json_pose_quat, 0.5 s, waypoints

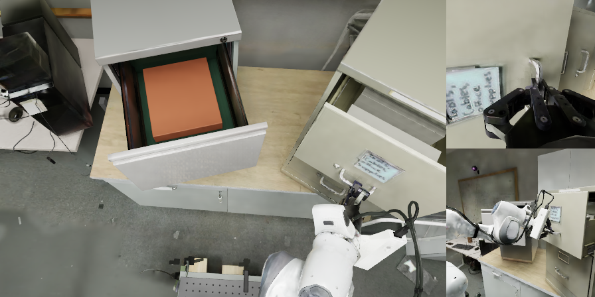R 406 -377 535, 76 -45 -47, -40 24 -88, 12. Camera 196 -58 1299, 36 3 -93, 6 -100 -1
{"arm": {"position": [0.406, -0.377, 0.535], "rotation": [0.256, -0.424, 0.746, -0.445], "gripper": 0.012}}

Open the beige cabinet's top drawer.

{"arm": {"position": [0.319, -0.326, 0.536], "rotation": [0.253, -0.423, 0.747, -0.447], "gripper": 0.000}}
